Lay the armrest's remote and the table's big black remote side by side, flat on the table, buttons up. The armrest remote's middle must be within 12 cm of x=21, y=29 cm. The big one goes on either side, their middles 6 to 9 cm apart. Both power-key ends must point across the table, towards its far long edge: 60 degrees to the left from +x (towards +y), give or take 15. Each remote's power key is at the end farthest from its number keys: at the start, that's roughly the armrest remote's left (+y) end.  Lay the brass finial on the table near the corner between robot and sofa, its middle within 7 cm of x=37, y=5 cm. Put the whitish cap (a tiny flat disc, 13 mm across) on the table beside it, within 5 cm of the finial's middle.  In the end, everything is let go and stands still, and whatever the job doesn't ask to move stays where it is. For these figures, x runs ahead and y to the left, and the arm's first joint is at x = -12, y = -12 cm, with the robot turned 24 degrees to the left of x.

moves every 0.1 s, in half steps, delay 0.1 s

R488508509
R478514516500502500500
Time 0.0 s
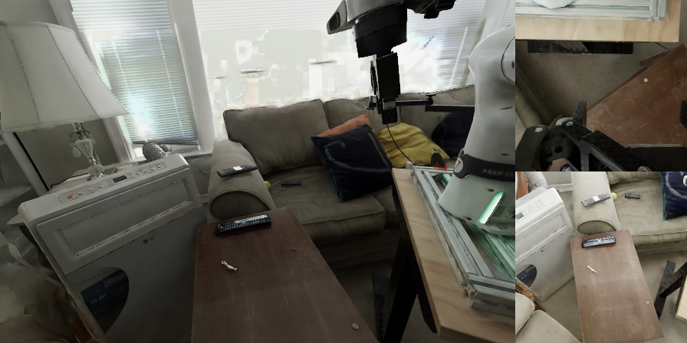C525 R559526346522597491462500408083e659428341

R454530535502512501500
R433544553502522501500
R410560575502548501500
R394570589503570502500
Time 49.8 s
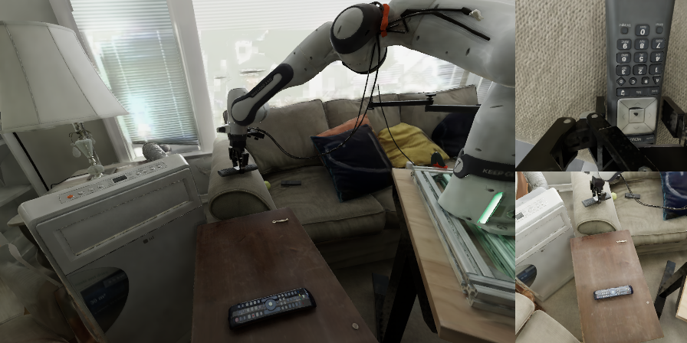C525 R470599464490599493557500418052e571486413

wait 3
R498486499
R498472499
R502446484
R508424466
R521428421500506497490
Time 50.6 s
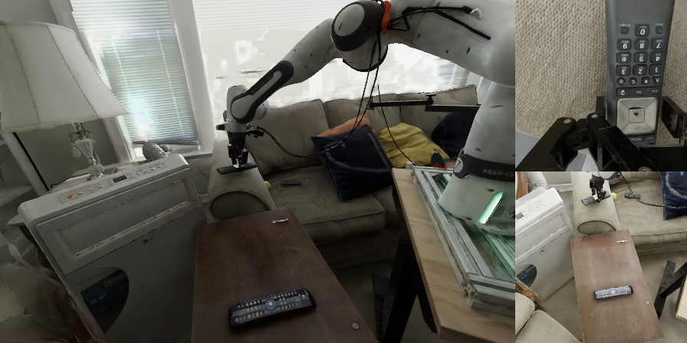C525 R469596464490599494558501418052e571483413

R533438382499508494490
R543466348500512493490
R552490329500514493490
R557506326503516492490
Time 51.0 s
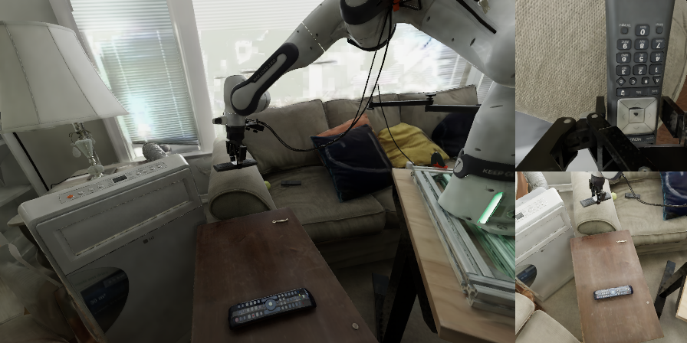C525 R469588452490599494555500417052e574472411

R559514330505518494490
R557514336508518493490
R554510343509518494490
R549508350509518494490
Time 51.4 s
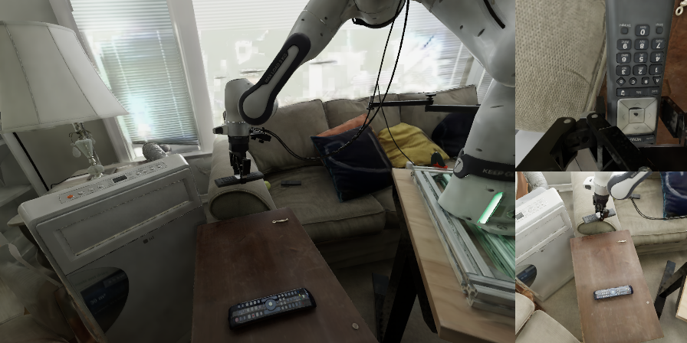C525 R477592421493599493548497412052e574459402

R544506353509518494490
R538504354509518494490e481448409
R534504356510518497490e477454406
R530504355510518497490
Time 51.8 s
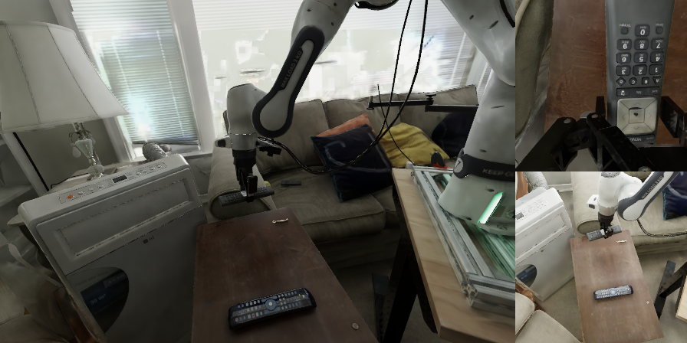C525 R484595396496600495540497408052e572451392

R528504351510518497490
R526508355507518498490
R523512355508518499490
R518532369508516499490
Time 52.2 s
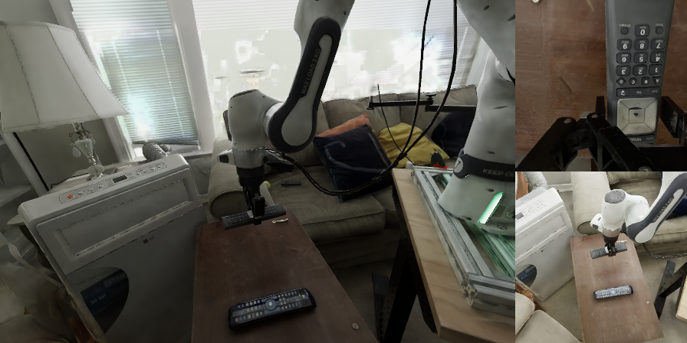C525 R491598371499600496532497405052e568448380

R512550380508516499490
R504572408506512499490
R492594430504510501490
R483608460503506502490
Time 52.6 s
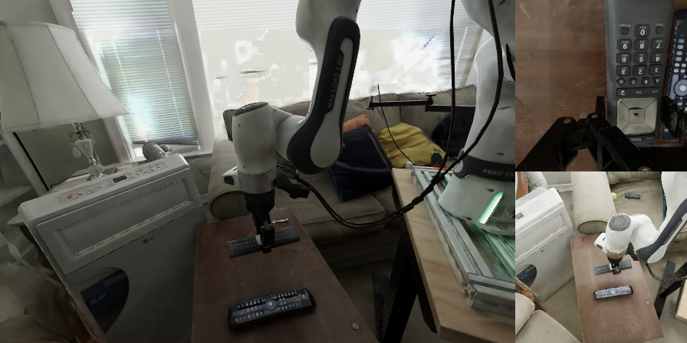C525 R497604352501600499524498403052e564449369

R475616479
R468610493
R461604499
R459588502
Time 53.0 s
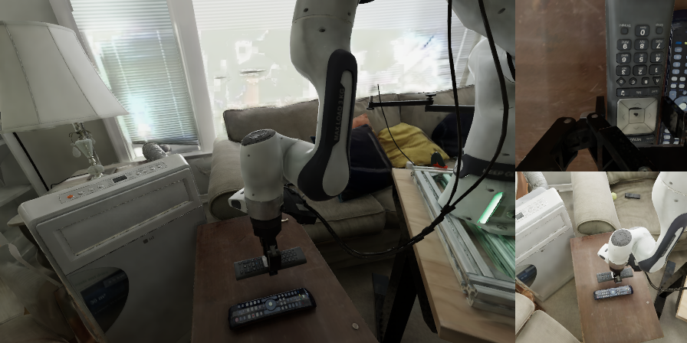C525 R500617347502600498522498402052e557457365

R457576501
R460560500
R461548499
R464538498
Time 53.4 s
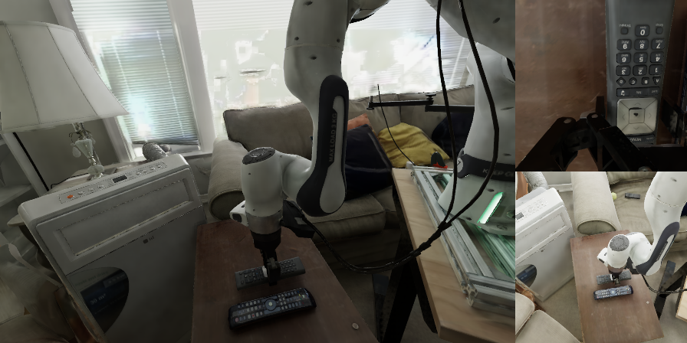C525 R499626348502600498521498402052e552464365

R466532499
R467526501
R469522502
R469520502
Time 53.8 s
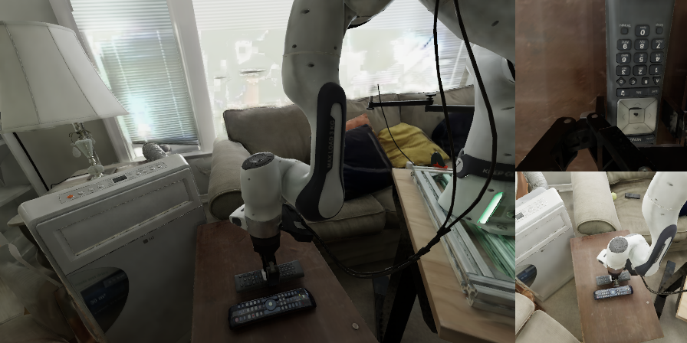C525 R498629347501600498521498402052e551467364

R470518500
R473516500
R480512497
R487506500
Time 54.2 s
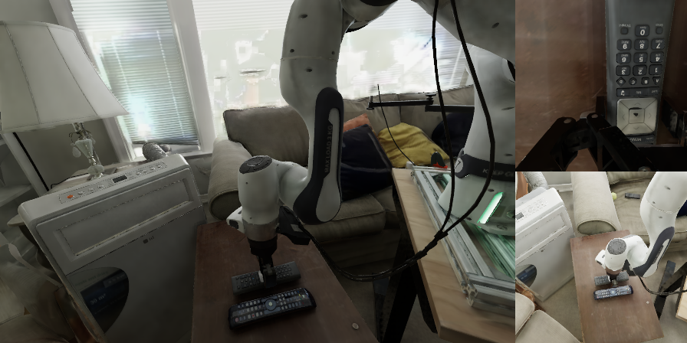C525 R495630347500600499522499402052e550469363

R494502501
R500498503
R503498502
R505498504
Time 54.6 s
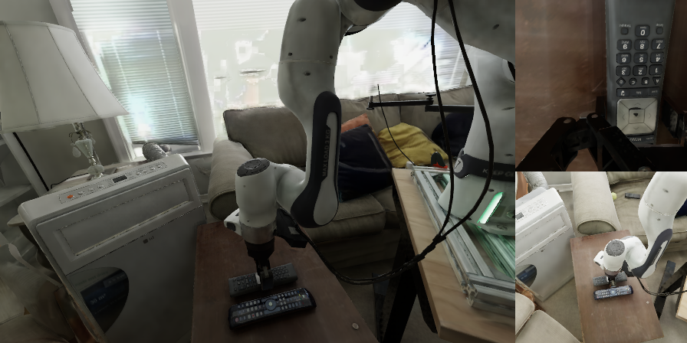C525 R494631347499600500522500403052e549470363

R506498502
R506498502500502497514
R506498502500502497513
R506498502500502497513
R504498501500500497507
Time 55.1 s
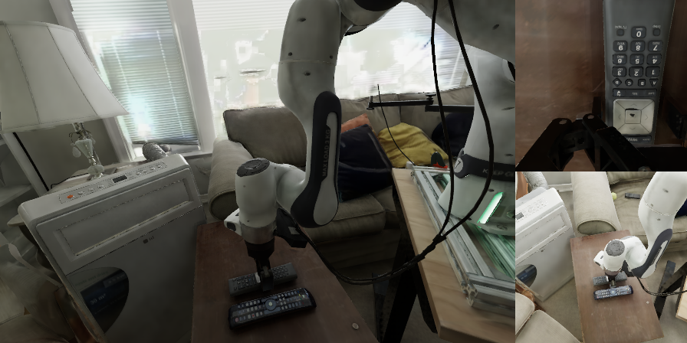C525 R494631347500600500522500402061e549470363

R503496500
R501496498
R500496497
R500496497
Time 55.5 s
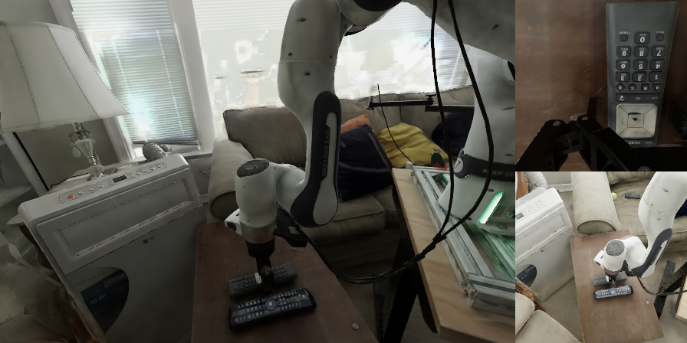C525 R494631348501600500522500402065e550470363

R500496497
R500496497
hold
hold
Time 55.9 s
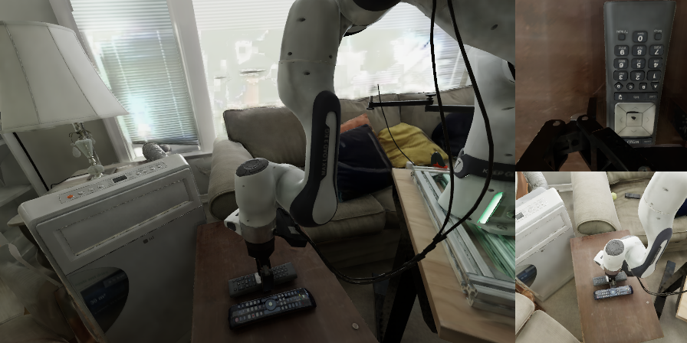C525 R494631348501600500521500402065e550470364

hold
hold
hold
hold
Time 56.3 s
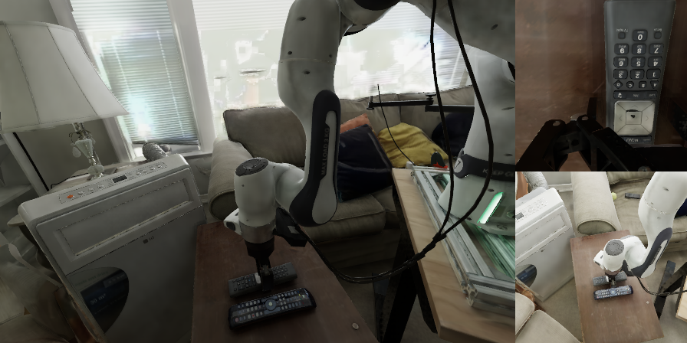C525 R494631348501600500522500403065e550470364

hold
R503486500
R503472500
R508444496
R518418493
R545404479500480500500
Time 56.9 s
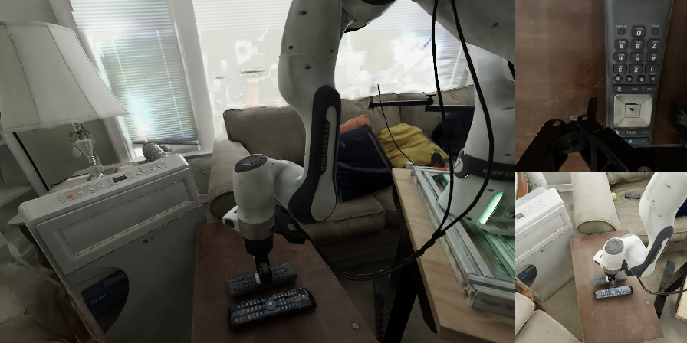C525 R493628347500600500523500403065e551467364

R573398465500460500500
R596414454500436500500
R610434449503420500500
R614454450502410501500
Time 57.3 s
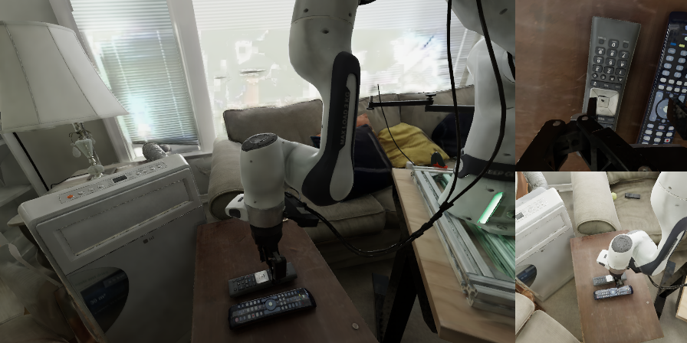C525 R501615342501600500542500409065e557456363

R611470448499406502500
R606480444498406503471
R601486441498404503471
R599494437496404505474
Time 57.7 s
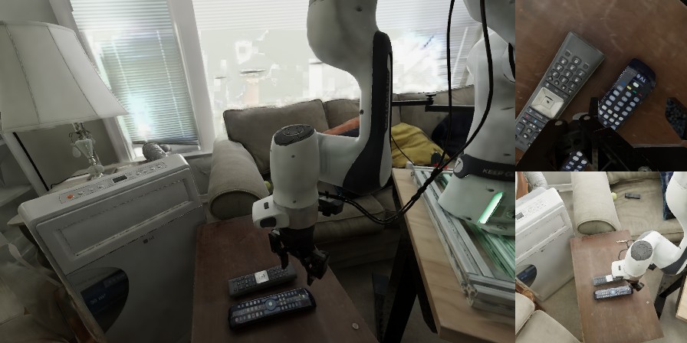C525 R515612336502600501575499434062e562449362

R596498437496404505483
R591508441496406505492
R586514444496408502500
R575526449496420502500
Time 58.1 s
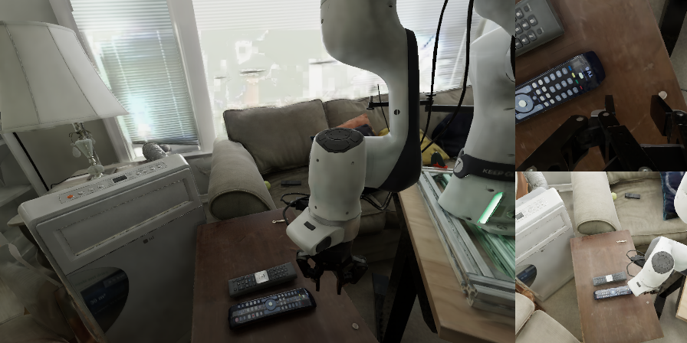C525 R533613326501600502599499484036e563447354

R565536453496430502500e483534395
R550544463494454501500e479546390
R538550469496472499500
R518542476496488499500
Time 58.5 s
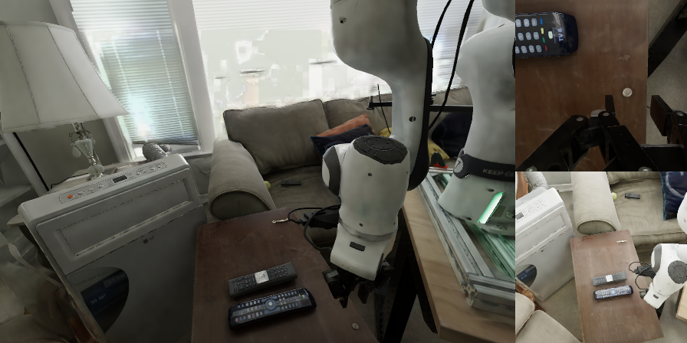C525 R543615320500600502598500518036e562449343

R505534484496496499500
R497524490
R495516496
R498512496
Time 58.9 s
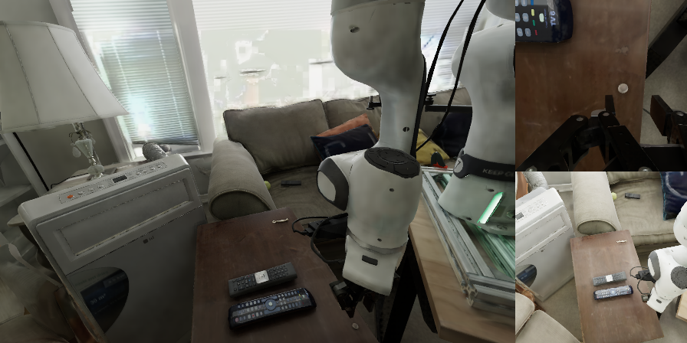C525 R544619318499600502597500523036e561453337

R501510496
R502510494
R502508494
R501506496
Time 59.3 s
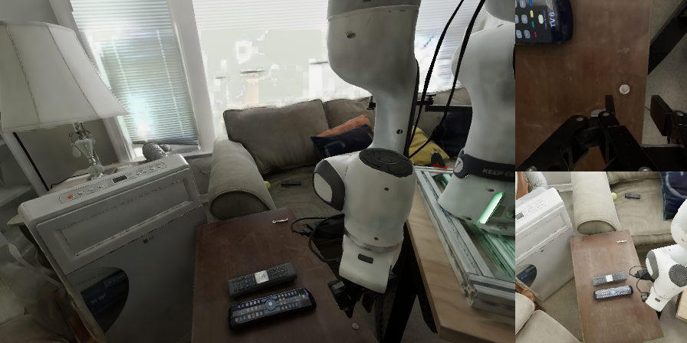C525 R544620318500600500598500522036e560454336

hold
hold
hold
R500496503
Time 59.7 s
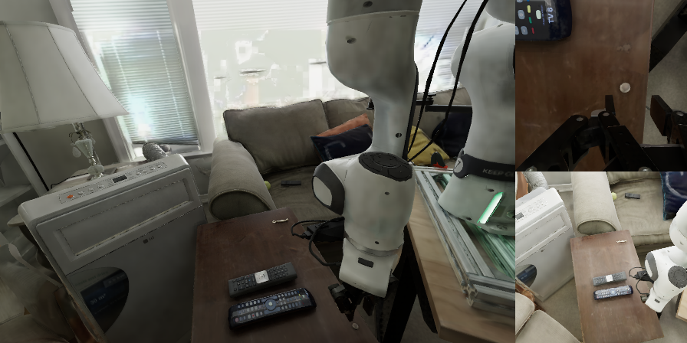C525 R544621318501600500598499522036e559455335

R500496503
R500496500
R500496500
R500496500
R500496500
hold
hold
R500496500
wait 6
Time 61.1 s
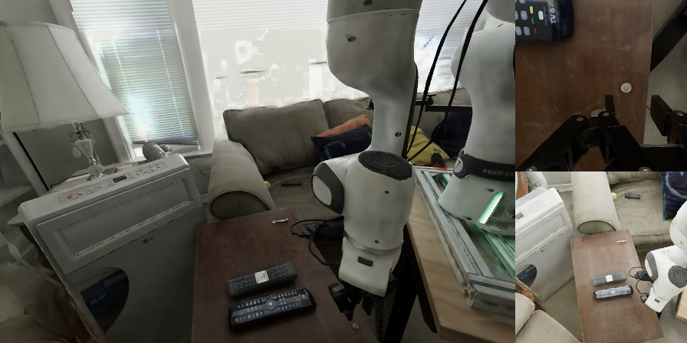C525 R544620318500600500598500522036e560455335

hold
hold
R500506500
R497512500
R496516499
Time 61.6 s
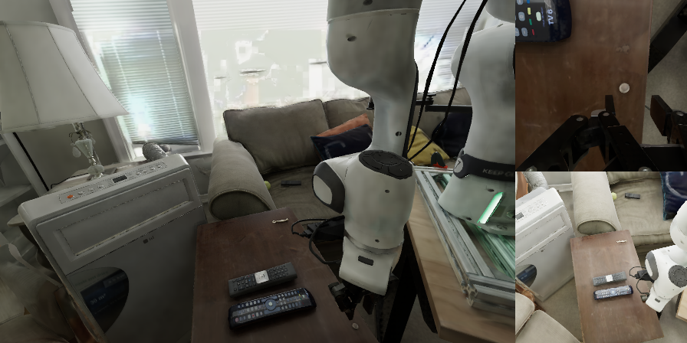C525 R545620318500600500598500522036e560455336

R494522498
R490528497
R490532497
R490538497
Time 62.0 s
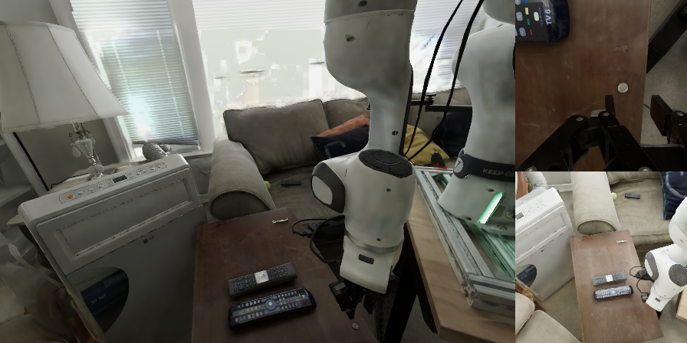C525 R545620318500600499598500521036e559455337

R491540496
R492542497
R492542497
R492542497
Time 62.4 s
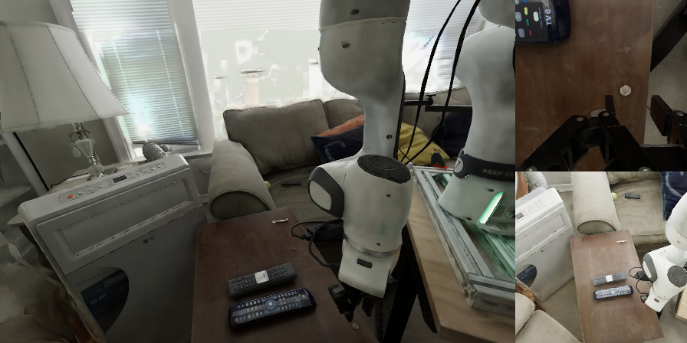C525 R544623318500600499598500521036e557457339

R492542497
R492542497
R494542495
R494542495
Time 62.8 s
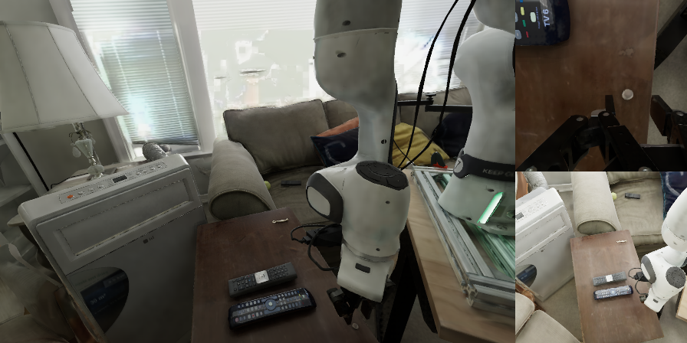C525 R544625318500600499598500521036e555459340

R494542495
R494542495
R495540496
R496536495
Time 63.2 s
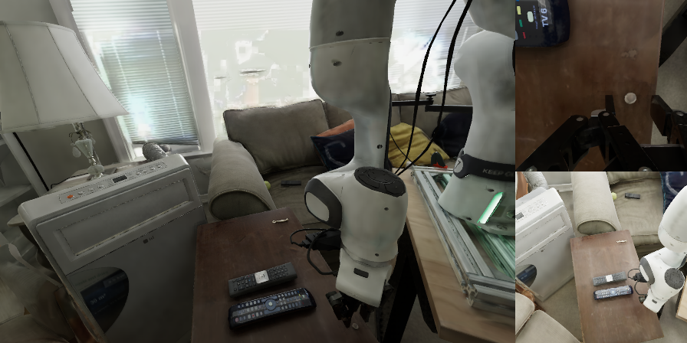C525 R544627318500600500598500521036e554462341

R496534495
R496532495
R495532496
R497532498
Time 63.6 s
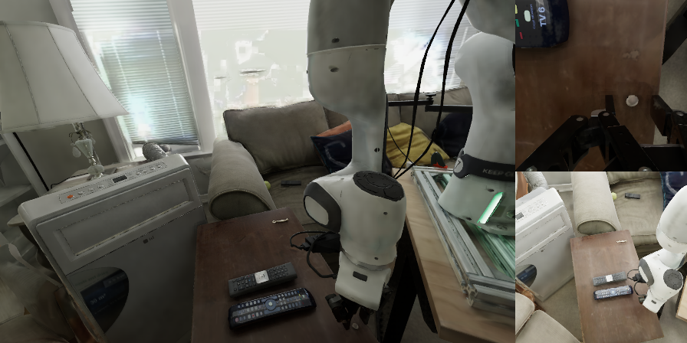C525 R544629318500600499598500521036e553464342

R497532498
R498532496
R498532496
R498532496
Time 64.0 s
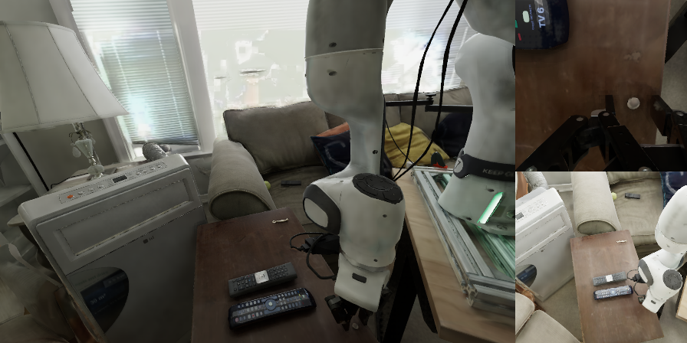C525 R544630318500600500598500521036e552465342

R498532496
R498532496
R498532496
R498532496
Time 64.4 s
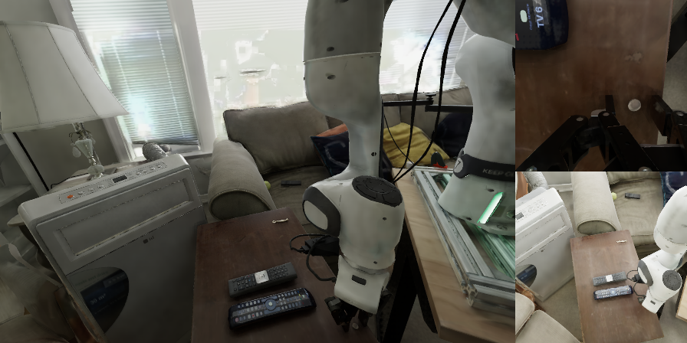C525 R544632318500600500598500521036e552466343

R498532496
R498532496
R498532496
R498536496
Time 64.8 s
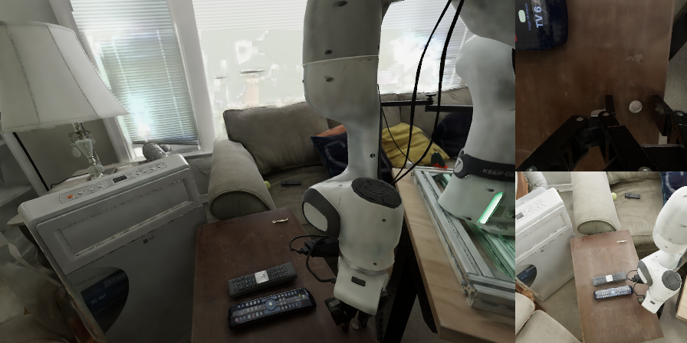C525 R543632318500600499598500521036e551466343

R498538496
R500500500
hold
hold
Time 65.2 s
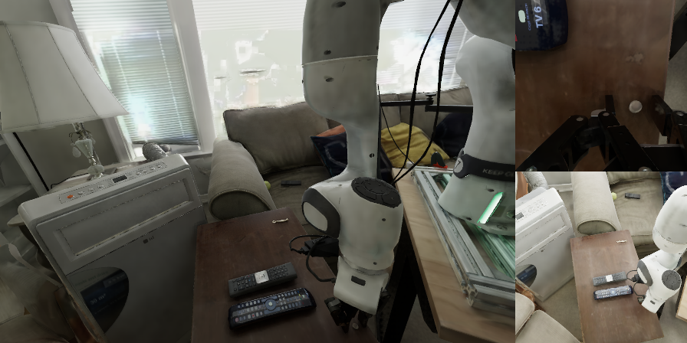C525 R543632318500600499598500522036e551466344

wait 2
R504502501e500502500
Re500502500
R502502501500500500464
R499502502500498500464
R499502502500498500467
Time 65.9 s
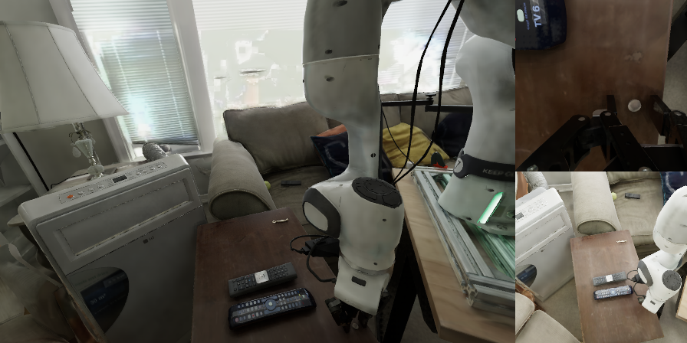C525 R544632318501600499598499521029e551466343

R497502500500500500476
R496504502500500500486
R496504502500500500489
R497504500500500500489
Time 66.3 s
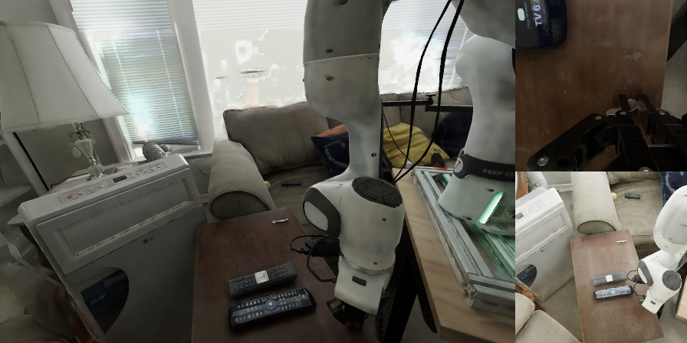C525 R544632318501600499598499522011e551466343

R499504502500500500489
R499504502
R499504502
R499504502
R499504502
R499504502
hold
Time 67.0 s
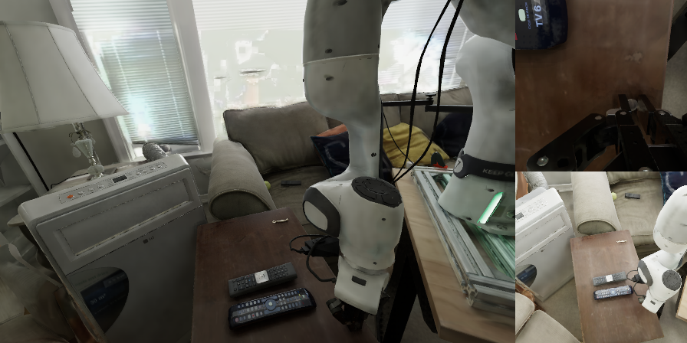C525 R544632318501600499598500522011e551466344

hold
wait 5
R501488498
R501472498
R498440503
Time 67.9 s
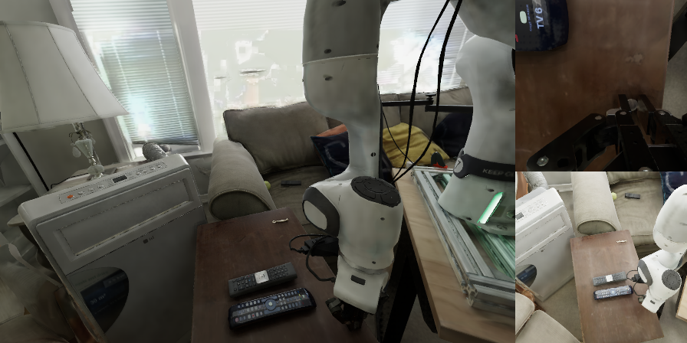C525 R543632318501600499598500522011e551466344

R498408509500502500490
R489382534499508502490e572384496
R492390531498506503490e567392517
R487380558498510503490
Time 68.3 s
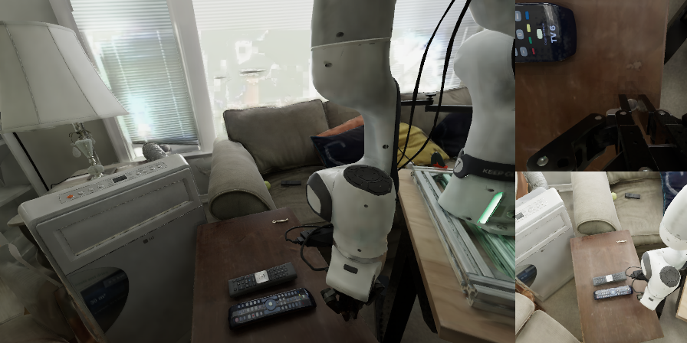C525 R541625321502600501598498519011e555459343

R479400599496516502490
R467418635497522500490
R459440656496524502490
R454460660498526503490
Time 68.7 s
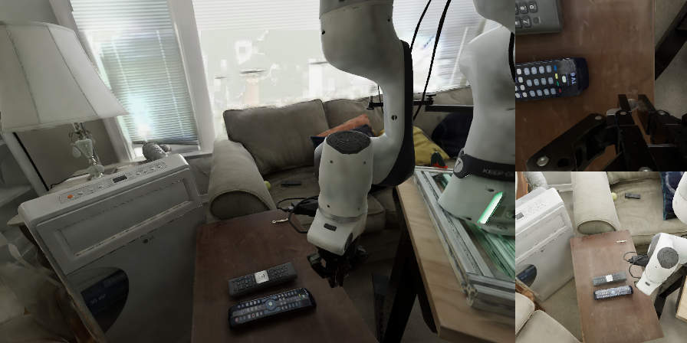C525 R536615336502600501599498511011e562449356

R450472652498524503490
R445480641498524503490
R438482638498524503490
R428484641498524506490
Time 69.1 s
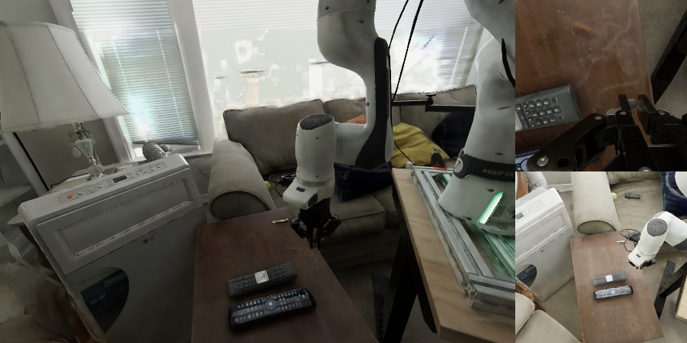C525 R530612362503600501600497498011e568446376

R426490640498524506490
R426498634498522506490
R429516619496520505490
R431532606496518505490
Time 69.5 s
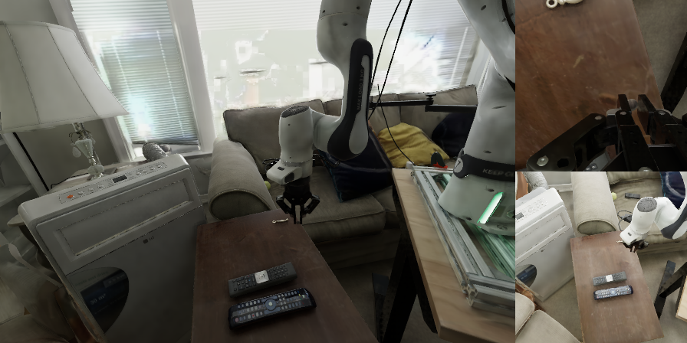C525 R523610386502600501599498485011e574448389

R438556581496514505490
R444572563496510505490
R453582537496506505490
R461586523
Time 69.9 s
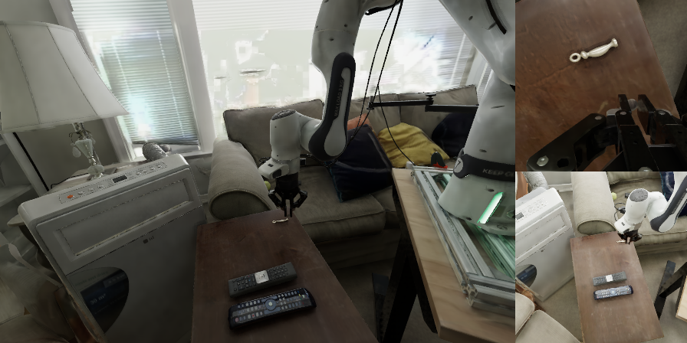C525 R518616400502600500598498479011e574455398

R466578512
R468566506501500506490
R469548502502498507490
R467534501504496508490
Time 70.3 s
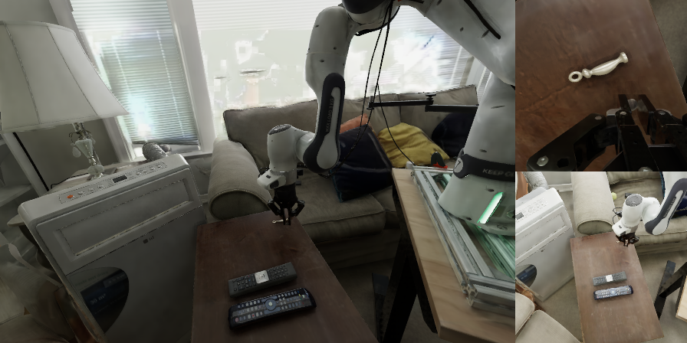C525 R517627402504600498597495477011e570464402

R469522502503498510490
R470516503504498511490
R473510503504498511490
R474506501504498508490
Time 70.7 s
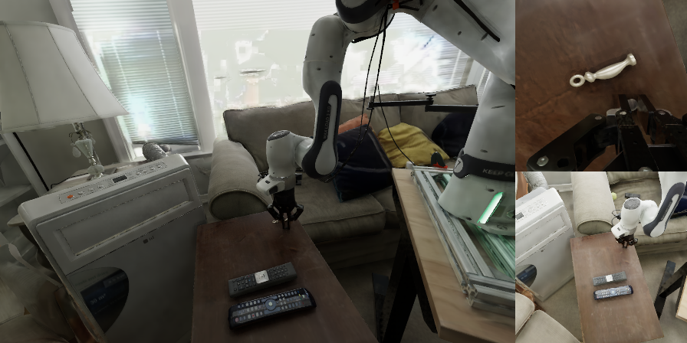C525 R516631402504600498597495477011e568468402

R474502501504498508490
R474500501504498508490
R476500499504498508490
R476500499504498508490
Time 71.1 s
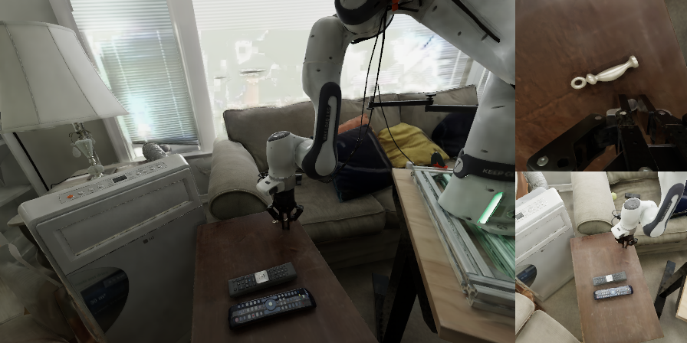C525 R516632402504600498597496477011e567468402

R480500497502500507490
R487500498
R493500500
hold
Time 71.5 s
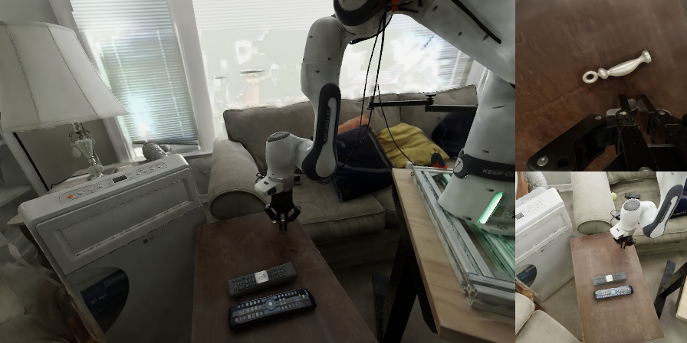C525 R513632402501600500598499478011e566469401

hold
hold
hold
hold
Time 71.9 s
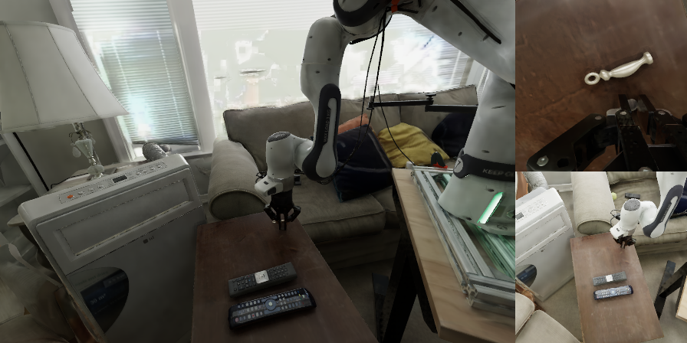C525 R513632402500600500597500478011e566469401

R503500500500500500514
R503500500500500500511
R503500500500500500511
hold
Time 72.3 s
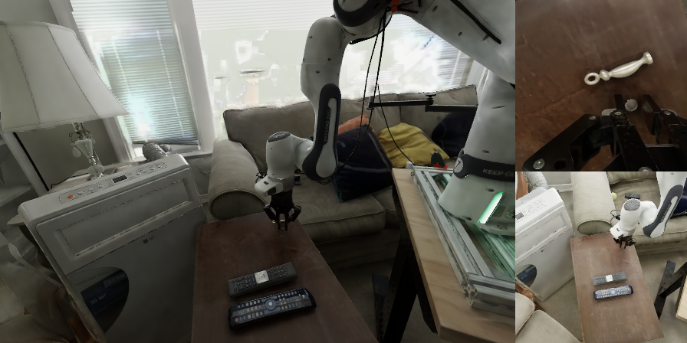C525 R513632402500600500597500478021e566469401

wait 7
R501484498
R501470498
R500438500
R501408498
R503376500
